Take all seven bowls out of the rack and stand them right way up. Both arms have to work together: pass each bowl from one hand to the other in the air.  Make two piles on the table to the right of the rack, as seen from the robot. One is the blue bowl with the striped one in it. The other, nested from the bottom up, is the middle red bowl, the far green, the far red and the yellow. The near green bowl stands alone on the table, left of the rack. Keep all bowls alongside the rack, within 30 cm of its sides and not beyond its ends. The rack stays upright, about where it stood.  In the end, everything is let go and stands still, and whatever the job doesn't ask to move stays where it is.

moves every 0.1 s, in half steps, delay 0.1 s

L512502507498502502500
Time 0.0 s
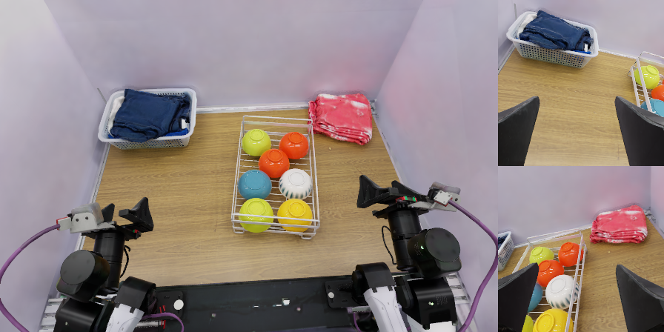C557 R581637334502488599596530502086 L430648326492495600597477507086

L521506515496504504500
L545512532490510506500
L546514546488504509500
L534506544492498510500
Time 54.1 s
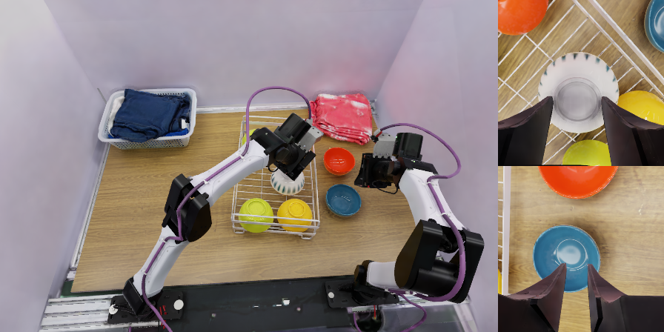C557 R590689365479579557598519508023 L539687372546581536565498424055

R418458492490502552500 L490348510495478432490
R436472493490500540526 L503348516505482436490
R454484492493500528526 L525354525515488445490
R452482494493500530518 L529358525515488441490
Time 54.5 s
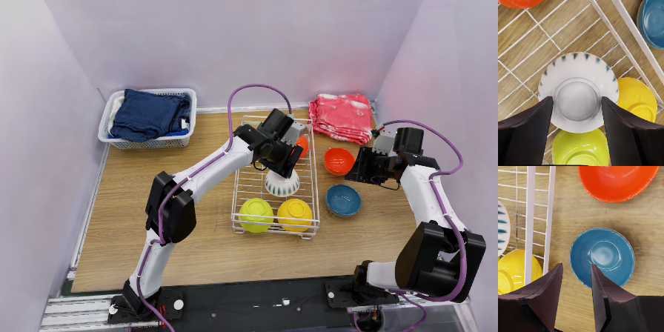C557 R582683365466575557592538507040 L532682371552579533571482432055

R440474495492502536500 L517368515507484436490
R426464499492500544500 L498366510499480428490
R440470499494500536500 L501356520507482434490
R462476500497500524500 L519352531517488443490
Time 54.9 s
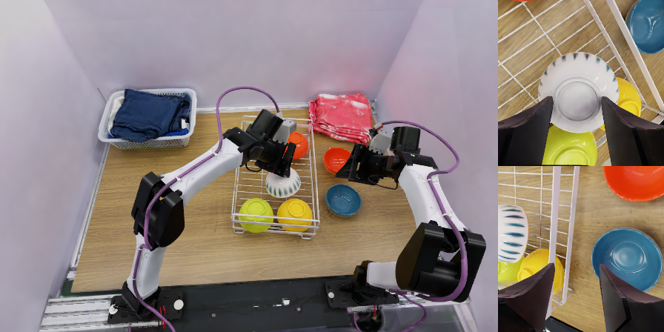C557 R575681365456571555586550505049 L529681369558575532574468441055

R478486501497500514500 L535360532524496453490
R464476504499500520500 L525370519516494447490
R446466507499500530500 L508370510507488438490
R429454511500500540500 L490360508501482430490
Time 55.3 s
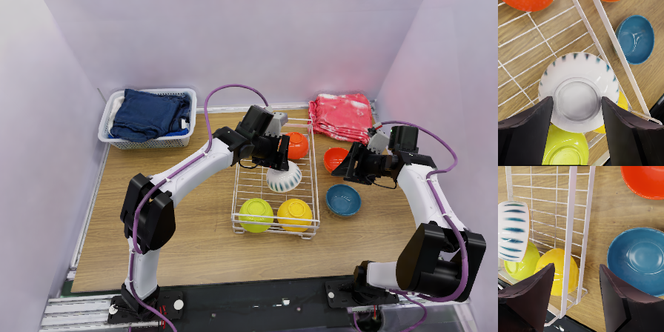C557 R570679365450567554581558503049 L528677369565568534573457447055

R444462509502500534500 L497352518509484436490
R464472506503500524500 L513350525519490445490
R482484501501500514500 L531360523526498455490
R466482500499500522500 L517370513518496449490
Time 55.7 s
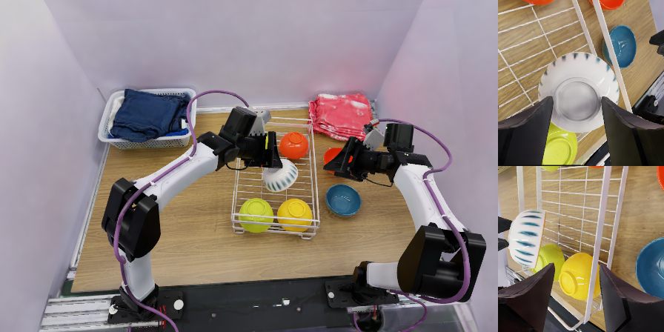C557 R565674367443560556574567503049 L524671370570560538571445457055

R446476501499500532500 L498372508509490440490
R428466503498500540500 L482362503503484430490
R442476499496498534500 L489354514511486436490
R464486498497500524500 L507350520522492447490
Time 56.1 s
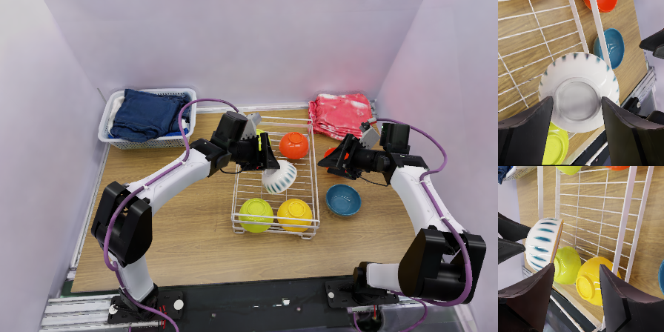C557 R557670368436552556565576503049 L519672368573555540567432470055

R484496499497500514500 L523358519528500457490
R468492499497500520500 L512364511520496451490
R446484499497498530500 L492366504513490441490
R428476499496498540500 L476360499507484432490
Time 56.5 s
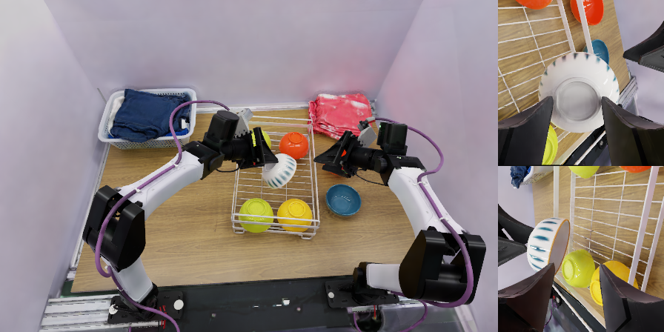C557 R554668369433548557559581502049 L519668368577549542562426474055

R444478499499498532500 L482356507515488439490
R468482501499500522500 L499352514522494449490
R466476504501502526500 L499348512523494445490
R450474504499502532500 L486356503517490439490
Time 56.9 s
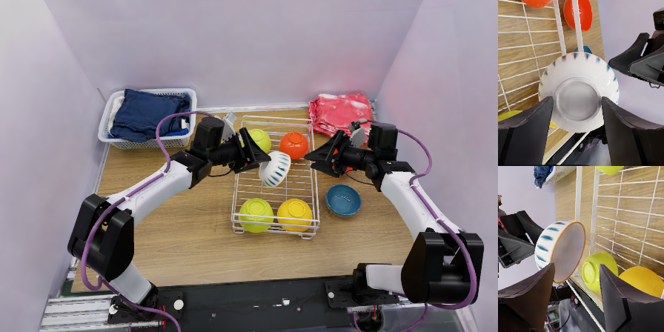C557 R548666369428540556549587501049 L515665368578541547553417484055

R430472503498500540500 L466358496509484432490
R424466504498500544500 L458350498509480428490
R448470508500502534500 L474348503517486437490
R473480511501504522500 L492352506526494449490
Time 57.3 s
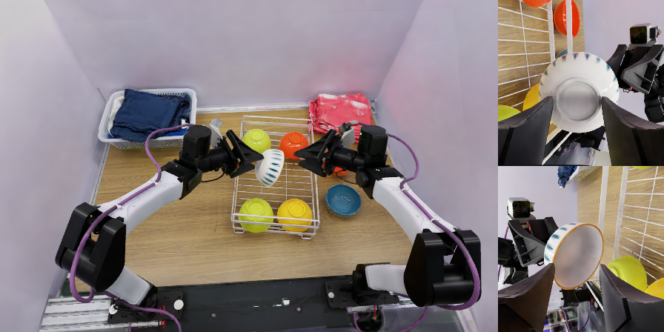C557 R538662369421528555534594501049 L509663367579533553540408498055

R473484515499506524500 L488356503524492449490
R461490514497506528500 L476364499520490447490
R457498510495504526500 L470372495518490449490
R459498512495504524500 L468368499520488449490
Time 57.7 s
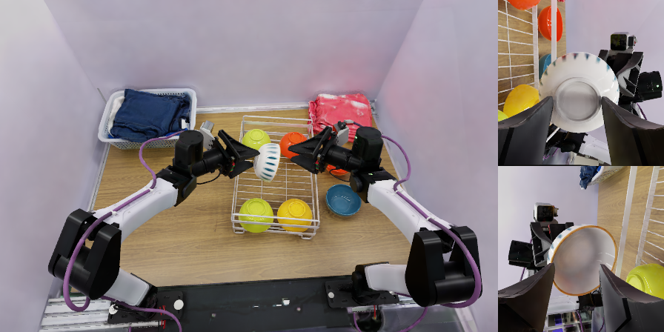C557 R532658370419518555522597502049 L506660367579524557527404504055

R469492515499508522500 L474366501522488451490
R471494515499508522500 L474370499524490453490
R475500511497506518500 L476374499524490457490
R483504511497506514500 L478376503528492461490
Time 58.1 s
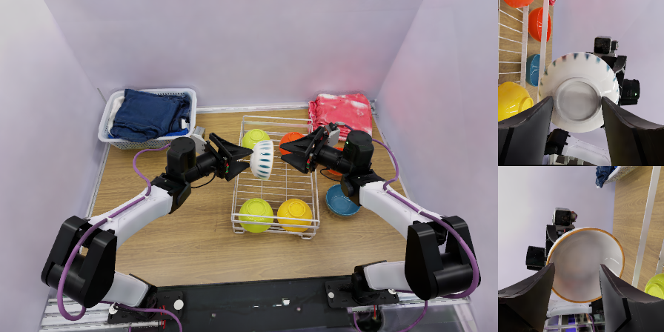C557 R526655370417509555511599501049 L502658366577518561514402511055

R485504511497506512500 L480378501528492463490
R486508509497506512500 L480380501528492465490
R484512507495506512500 L478384499528492465490
R484514507496506510500 L478384499528492467490
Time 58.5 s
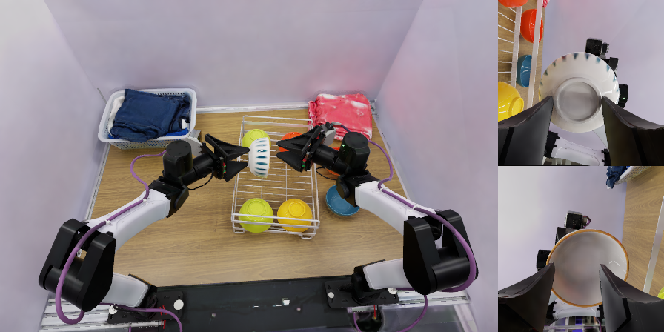C557 R524654371417504555506600501049 L501657366576515563508401514055

R490514508496506508500 L480386499529492469490
R494512508498506506500 L482386499531494471490
R498516506498506504500 L486388499533494474490
R500520504496504502500 L488388501533496476490
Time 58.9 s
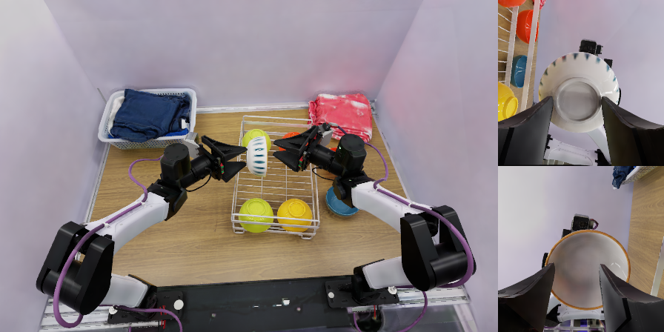C557 R522653371417501556502600501049 L499656366575513565503401516055

R500522504 L488390501533496478490
R500522504496504500500 L490390500533498478490
R500520504 L490394500533498480490
R500512502 L494410500531498483490
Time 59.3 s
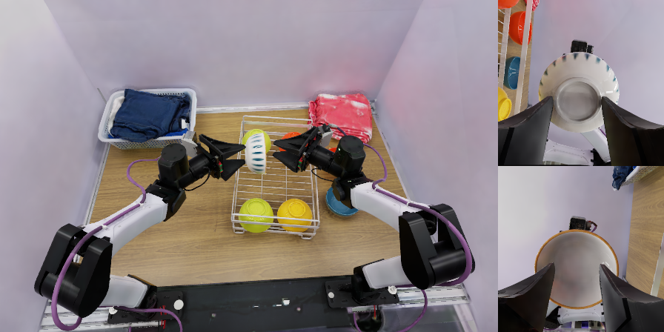C557 R522655371418502557502600500049 L498651366575507566498401512055

L498432502525500487490
L502452504518500491490
L502464504514500495490
L502476504510500496490
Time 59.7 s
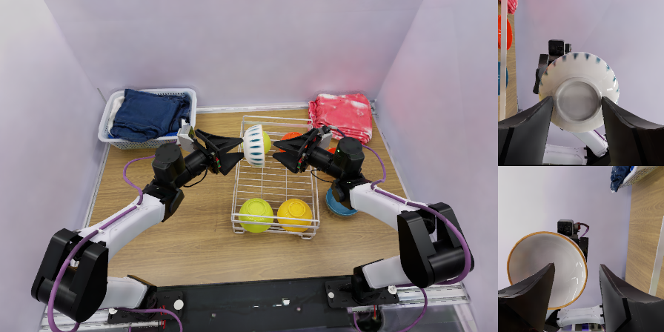C557 R522655372418501558502600500049 L498644365574498567494400505055

L502490504
L502502502
L502510502
L502512504
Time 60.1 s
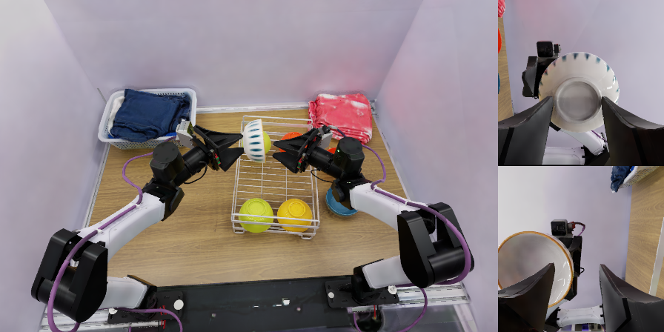C557 R522655372418501558502600500049 L498640366574494567492400500055

L502512504
L502512502
L502512502
L502510502
L502508502
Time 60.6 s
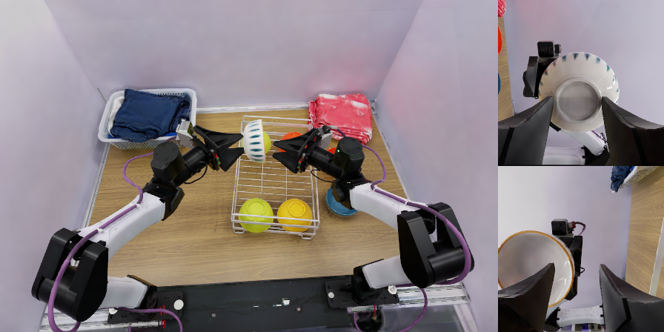C557 R522655372418501558502600500049 L498641366574494567492400500055

L502508500
L500506500
hold
hold
hold
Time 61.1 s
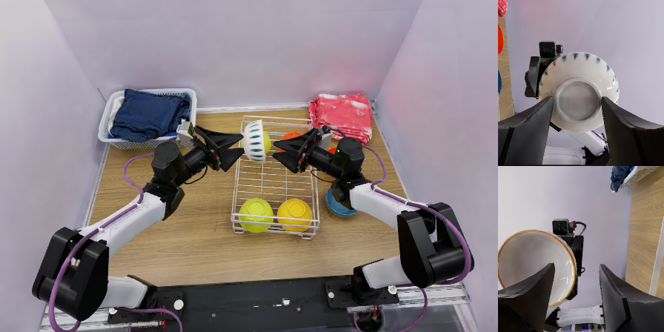C557 R522655372418501558502600500049 L498642366574495567492400501055

hold
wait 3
R492500498
R486500495
R474498489
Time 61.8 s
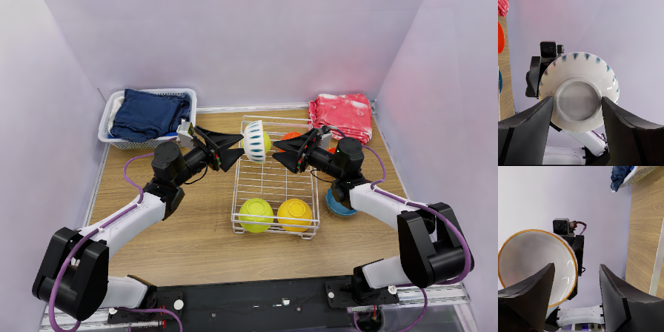C557 R521655371418501557502600500049 L498642366574495567492400502055

R470498489
R472498491
R478496495
R486494497
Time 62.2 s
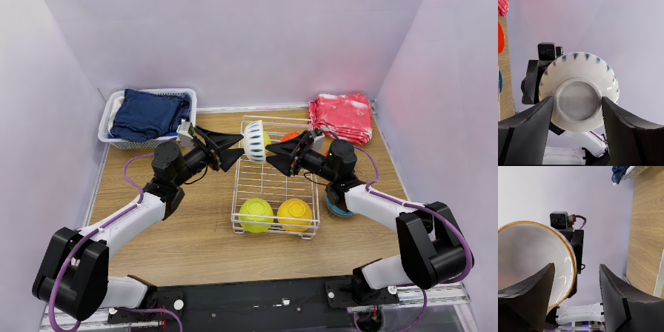C557 R516656369417501556502600500049 L498642366574495567492400502055

R488494499
R490492498
R490492498
R492492498
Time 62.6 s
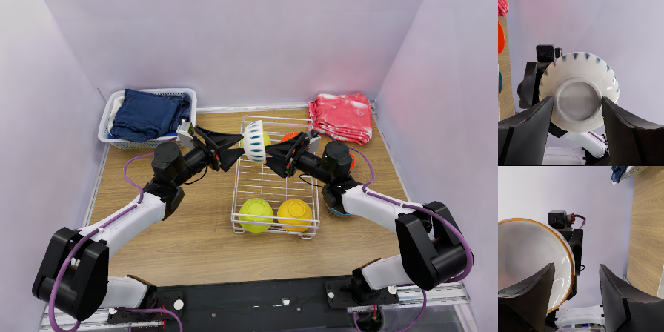C557 R513656368417502556502600499049 L498642366574495567492400501055

R494490500
R498490500
R502490502
R504490502
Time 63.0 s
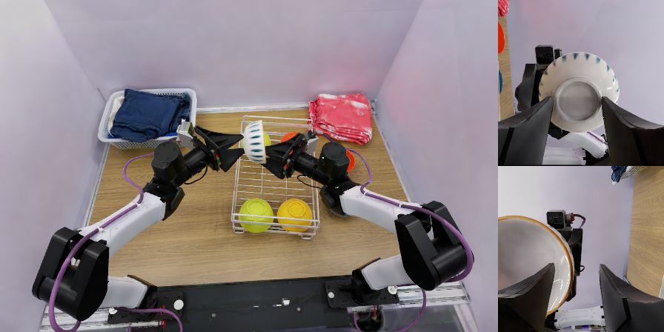C557 R512656367418502557502600499049 L498642366574495567492400501055

R504490502
R504490502
R504490500
R502488500
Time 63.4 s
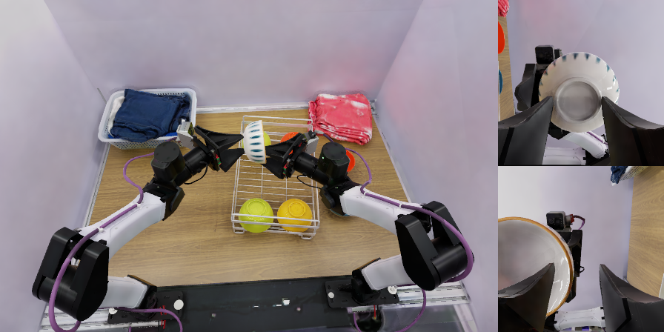C557 R512656367418502557502600499049 L498642366574495567492400501055

R502490500
R500494502
hold
hold
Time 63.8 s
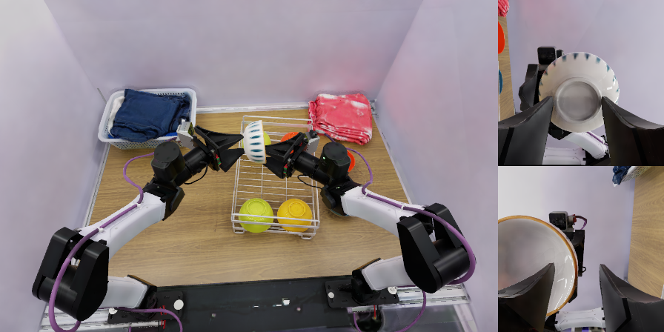C557 R512655367418502558502600500049 L498642366574495567492400501055

R500498502500500500460
R500498502500500500460
R500498502500500500462
R500496502500500502489
